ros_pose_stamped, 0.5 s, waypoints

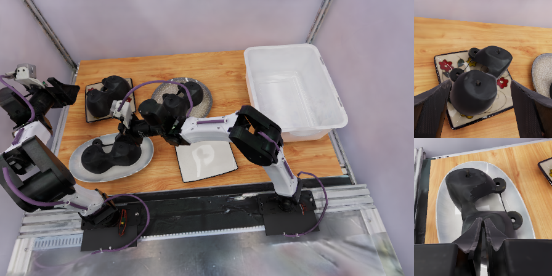R 229 255 155, 9 97 -24, 99 -11 -8, 6. L 410 429 217, 96 -24 -15, -20 -94 26, 69. Camera -166 -18 847, 47 -3 -88, -8 -100 -1
right_pose: {position: {x: 0.2286, y: 0.2548, z: 0.1551}, orientation: {x: -0.604, y: -0.507, z: -0.437, w: 0.433}}
right_gripper: {position: 0.0060}
left_pose: {position: {x: 0.4098, y: 0.4292, z: 0.2172}, orientation: {x: 0.757, y: 0.009, z: 0.632, w: 0.167}}
left_gripper: {position: 0.0688}

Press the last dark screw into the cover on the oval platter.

right_pose: {position: {x: 0.2297, y: 0.2556, z: 0.1340}, orientation: {x: -0.614, y: -0.500, z: -0.434, w: 0.429}}
right_gripper: {position: 0.0000}
left_pose: {position: {x: 0.4098, y: 0.4292, z: 0.2172}, orientation: {x: 0.757, y: 0.008, z: 0.632, w: 0.166}}
left_gripper: {position: 0.0693}
